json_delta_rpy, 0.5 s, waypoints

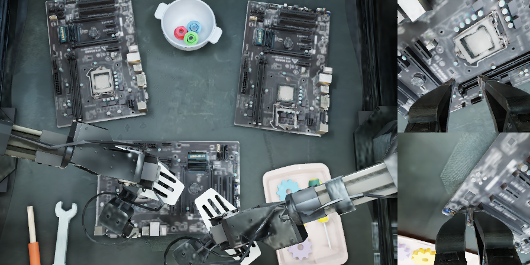R -154 -80 23, 0 0 -100, 80 60 0, 0. L -60 70 49, -1 -5 -100, 49 87 -5, 29. Camera -122 2 865, 19 -3 -98, 0 -100 3

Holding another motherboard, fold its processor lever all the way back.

{"right": {"position": {"x": -3.8, "y": -2.5, "z": 2.1}, "rotation": {"roll": 0.4, "pitch": 0.0, "yaw": 0.6}}, "left": {"position": {"x": 1.3, "y": 7.7, "z": -17.6}, "rotation": {"roll": 3.1, "pitch": -0.6, "yaw": -0.6}, "grip": 0.44}}
